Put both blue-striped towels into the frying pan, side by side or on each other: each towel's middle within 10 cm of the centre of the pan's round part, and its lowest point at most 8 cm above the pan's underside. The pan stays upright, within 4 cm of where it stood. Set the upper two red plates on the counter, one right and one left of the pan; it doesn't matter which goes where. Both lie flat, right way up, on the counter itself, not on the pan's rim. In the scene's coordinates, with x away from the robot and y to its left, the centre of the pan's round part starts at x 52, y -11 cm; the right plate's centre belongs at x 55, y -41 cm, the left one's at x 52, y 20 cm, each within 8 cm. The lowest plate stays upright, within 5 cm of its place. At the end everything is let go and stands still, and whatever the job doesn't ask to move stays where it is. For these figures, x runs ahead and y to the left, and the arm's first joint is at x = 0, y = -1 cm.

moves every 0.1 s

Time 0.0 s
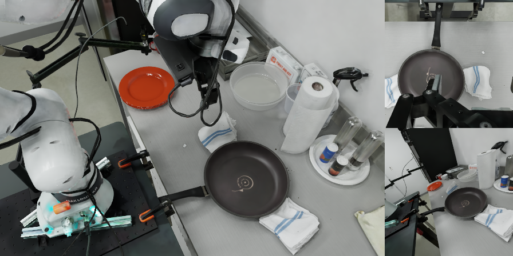C553 R499645385486599499457495590085e402552335

R508510494502505499500
R515521488503509498500
R522531482505514497500
R525538478506516497500
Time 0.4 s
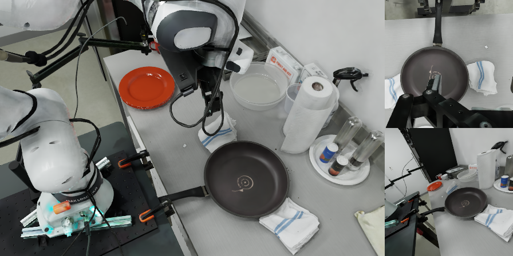C553 R503650382489599502464494593085e404551335

R526539477507517497500
R518528485505513498500
R518527485505513498493
R520528486506515498493
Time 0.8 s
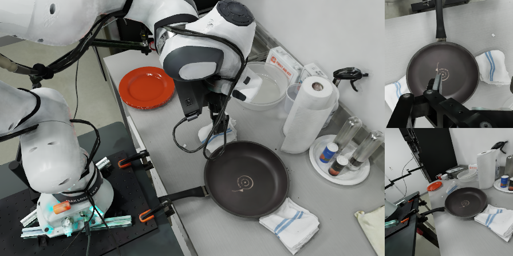C553 R509659377492599508476490596081e408550337

R524533482507517497494
R518527485505513498500
R519529484505513498500
R521530484506514497500
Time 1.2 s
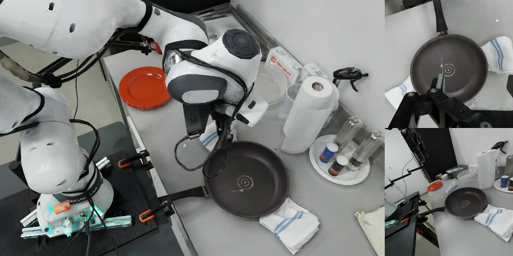C553 R515668372496599514488485598078e414550338

R525533481507516497500
R518527483505512498500
R519528482505512498495
R522530482505513497495
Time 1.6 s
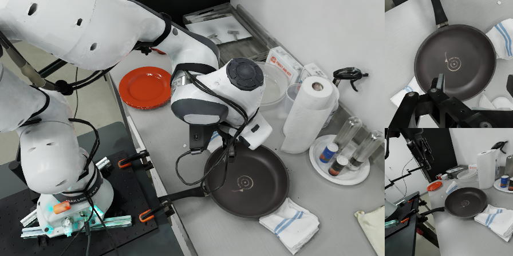C553 R521676368500598520503480598075e422549340

R525534479506514496500
R519528482504510497500
R520529481504510497500
R523530481505512497500
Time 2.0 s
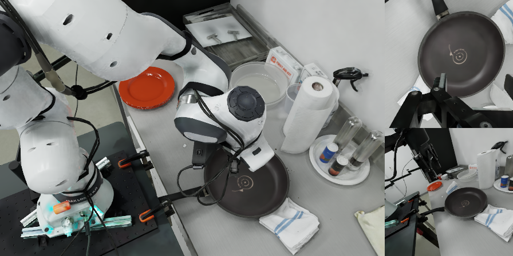C553 R527685363506597524515475596073e431550342

R527533479506513496500
R523526483504510497500
R525528483503510497495
R528530483504511497495
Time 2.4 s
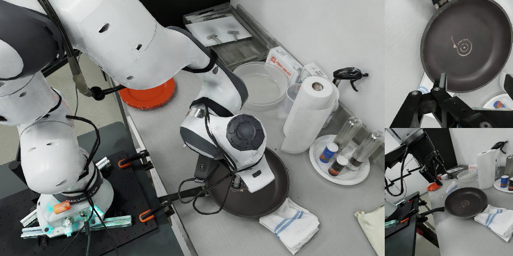C553 R532693358512595529527469591070e441552345

R531534481505513496500
R525528483503509497500
R526530480502509497500
R528531478503511497500
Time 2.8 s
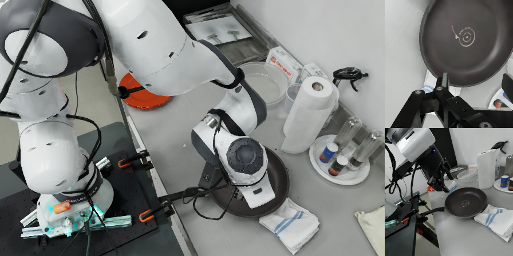C553 R538701354518593532537464586067e452556348

R532534476504513496500
R526528480503510497500
R527530480503510497495
R528532481504512496495
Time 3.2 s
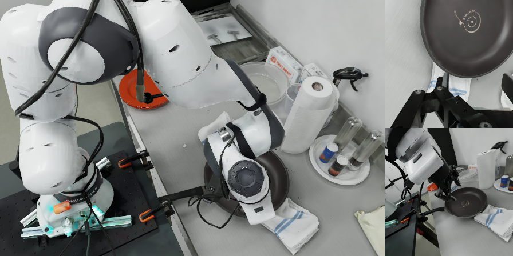C553 R544710348524592532547460579064e462561350

R531535480505513496500
R525528483504510497500
R526530483504510497500
R528531484506511496500
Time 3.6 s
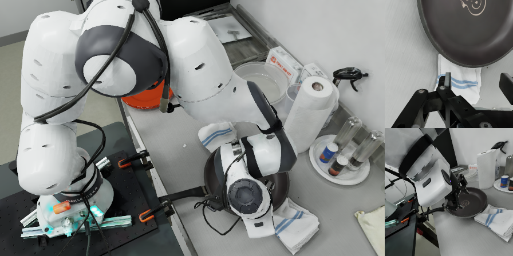C553 R550719342530590532556456571062e472568350

R532533482507513495500
R526527485506510496500
R526528484505510496495
R525526486505509496495
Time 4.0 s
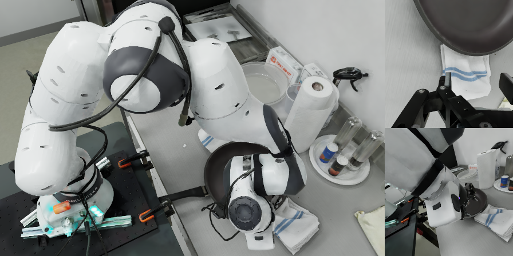C553 R556727337536588532563452561059e480576348

R525524488505509495500
R523522488505508496500
R520519490504507496500
R518515491504506496500
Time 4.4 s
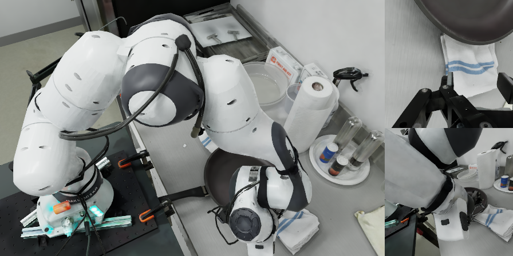C553 R561733334541586531567449554057e485582347

R515512493503505496500
R513509495503504497500
R512508495503503497500
R512507496503503497500
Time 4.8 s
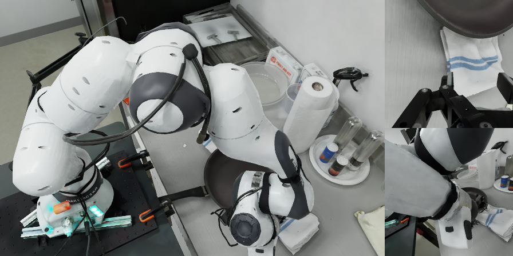C553 R564737332543585530569447550057e487585346

R511506496503503497500
R510506496503503497500
R509504497502502497500
R507502498502501497500
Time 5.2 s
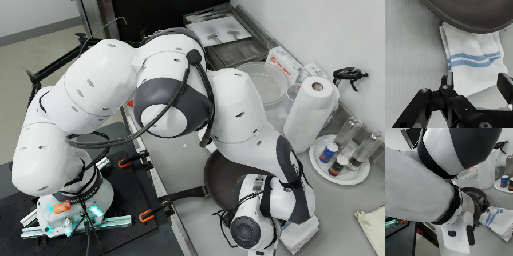C553 R565738331544585530570447548057e489587345

R506500499502500497500
R505499500502500497500
R505499500502500497500
R504499500
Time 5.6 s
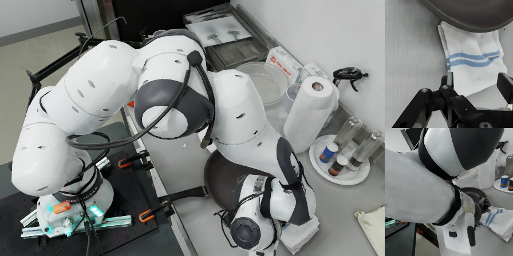C553 R566739331545584531570445547057e489588345

R503499499
R502499499
hold
hold
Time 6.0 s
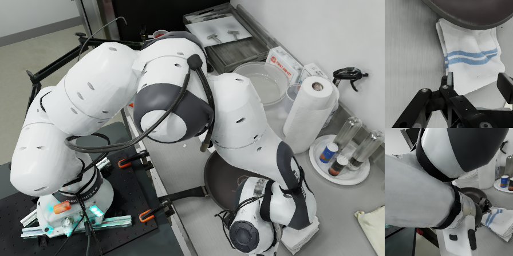C553 R567738331547583532568444546057e489588344

hold
hold
hold
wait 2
R501512502
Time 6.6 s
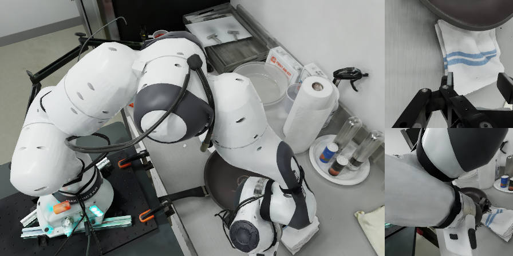C553 R567738331547582532568443546057e489588344

R504525503
R505535505
R507541506
R507538505
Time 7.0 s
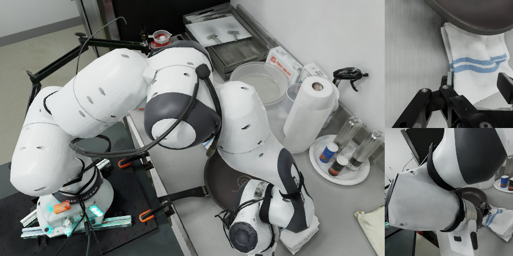C553 R567746333547583532569444546057e492594344

R508533504
R508526502
R508522502
R507515501
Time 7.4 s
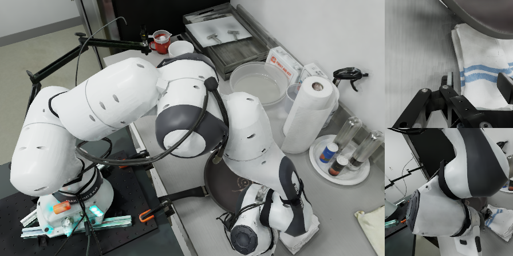C553 R569754333546583532569444546057e496601344

R505509501
R504504501499499500460
R503501501499499500460
R502500501499499500460
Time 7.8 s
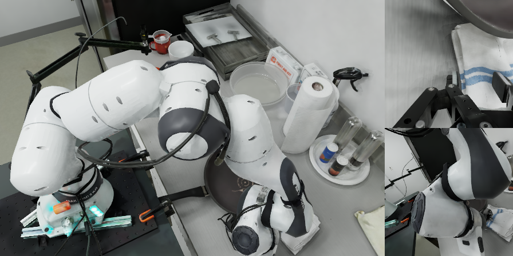C553 R570755334547582532568443546041e496603344

R499502500499500501460
R496505499499500502465
R495506498499500502474
R496505499499500502476
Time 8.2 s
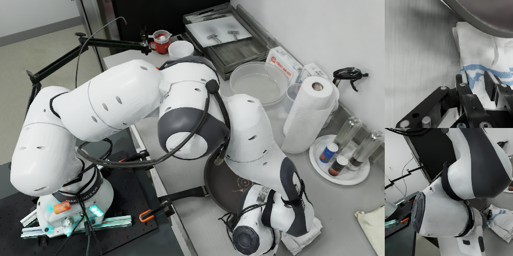C553 R571755334547582532568443546023e496603344

R497504499499500501477
R497504499499500501477
R497504499
R497504499
R497504499
R497504499
R500491498
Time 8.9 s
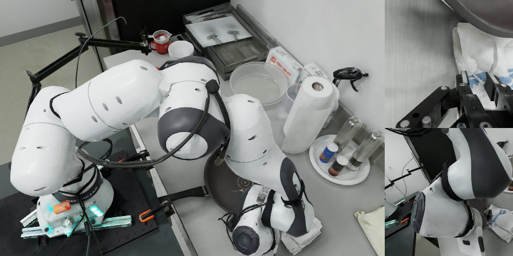C553 R571755334547582532568443546023e496602344

R503478497
R507461495
R510445495
R510432497500500501480
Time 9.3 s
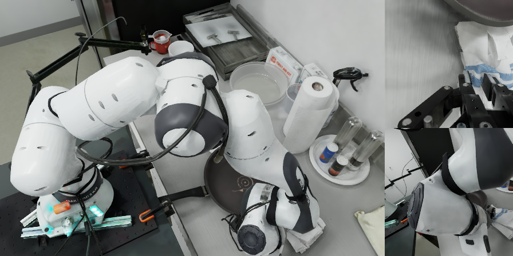C553 R574749332547583531568444548017e494599345

R506424500501501501483
R499417505501501501483
R493414508501501502483
R488412512
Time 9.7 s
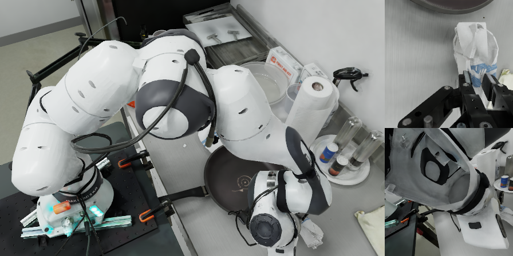C553 R578729332547583531567444548017e488586346

R485412515
R483423514
R482434513
R482455508
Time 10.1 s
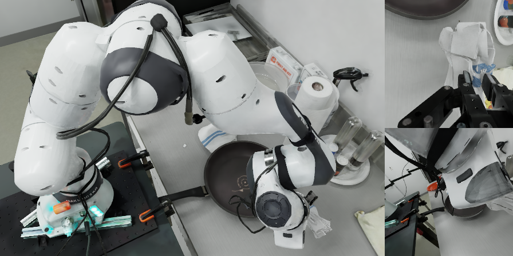C553 R578710336547583531567444548017e478574347

R483472504
R485484501
R488489500
R491490501
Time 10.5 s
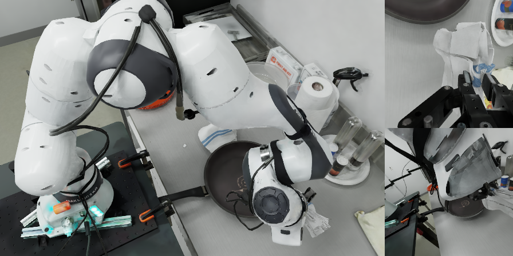C553 R575707336546583531568444547017e475571347

R493489501
R496490502
R498493501
R499497500
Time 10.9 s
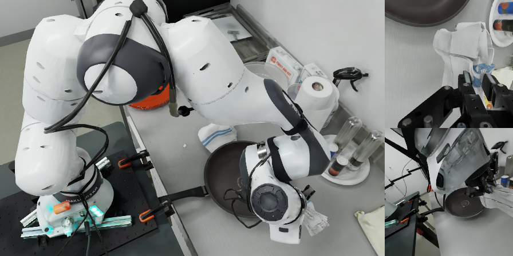C553 R574704337546583532569444547017e472569347

hold
R501502499
R502503500
R502502500
R502502500
R502502500
R502502500
R502502499
R502502499
R495503511498496501490
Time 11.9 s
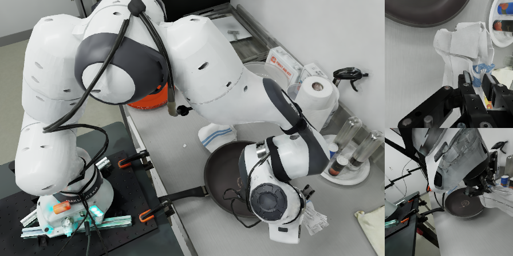C553 R573704337546583532569444547017e472568347

R489504522497492503490
R481505534495488504490
R475504541494486505490
R473502542494486505490
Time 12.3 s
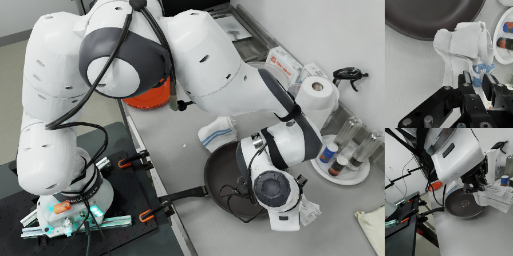C553 R570707346538587533564450558017e471568350

R471499542495486505490
R470496542495486505490
R470495540495486504490
R470495540495486504490
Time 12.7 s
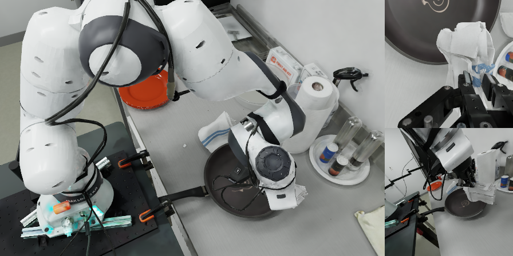C553 R563708359528590532557457570017e469567355

R469497541495486504490
R470498539495486504490
R473510533496488504490
R477522527497491503490
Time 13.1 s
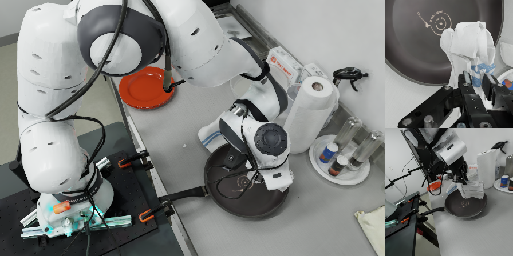C553 R556710371519593531548464580017e467566359

R483526518498493502490
R489536508498496501490
R495544501499497500490
R500539499
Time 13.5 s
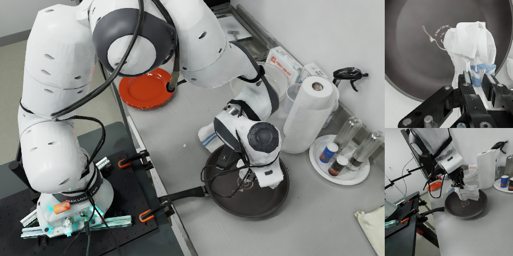C553 R550719374515594529546467583017e471569361

R502542494
R503543490
R501543486
R499542484
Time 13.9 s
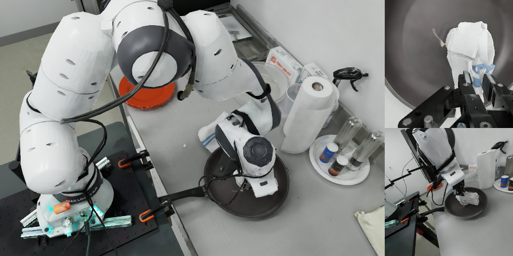C553 R549731371515595529545467583017e478576362

R501531488
R502528490
R502523492
R502521493
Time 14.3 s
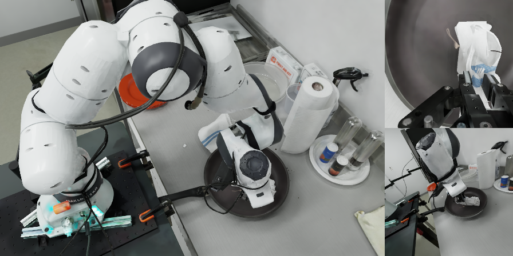C553 R547739367514595529545467583017e483581360

R502519493
R502517494
R502515496
R502514497
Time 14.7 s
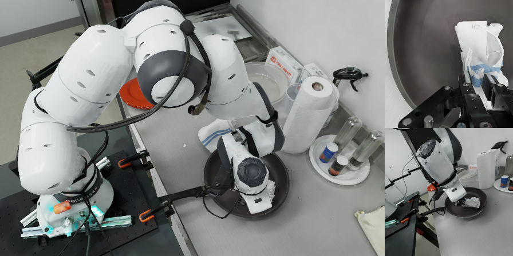C553 R546742365515594529545467583017e485584359

R502515498
R502515498
R502516498
R502514500
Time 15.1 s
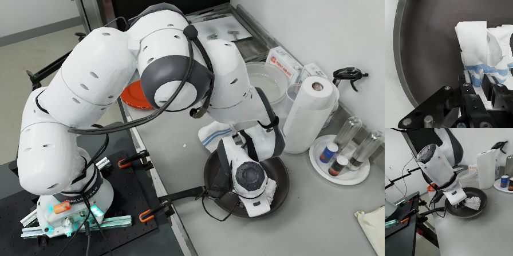C553 R546745364515595529545467583017e486585358

R503511501501500499540
R504507501501500498540
R504504502501500498540
R504502502501501498540
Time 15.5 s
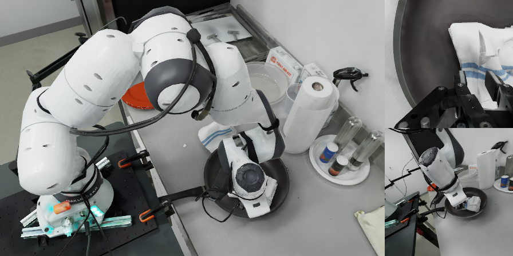C553 R546747364515595529545468583032e487587358

R503502501501501498532
R503502501501500498523
R502502500501500499514
R501502499501500500505
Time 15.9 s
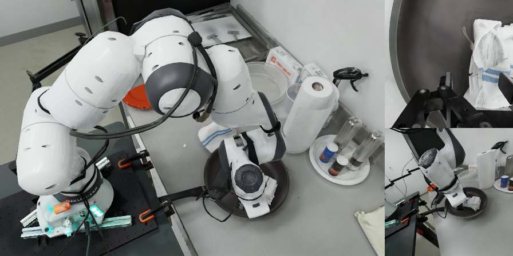C553 R547747364516594530545466583060e488587357

hold
hold
R499500502
R499499502
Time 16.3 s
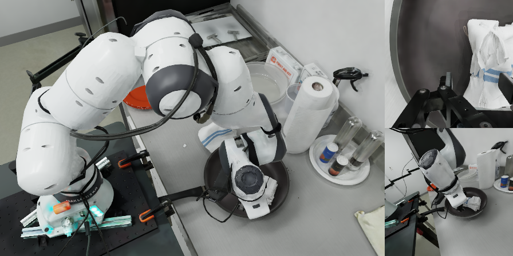C553 R547747364516594530545466583060e488588357

hold
hold
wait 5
R498486498
R496473495
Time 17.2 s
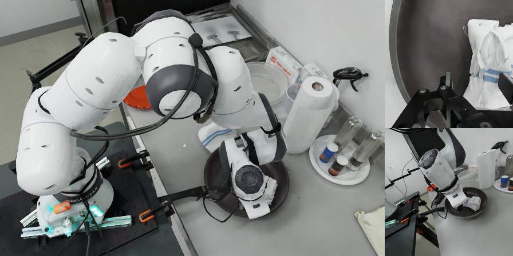C553 R547747364516594530544466583060e487587357

R493452490
R489434486
R483422490500499500500
R477417496500496500500
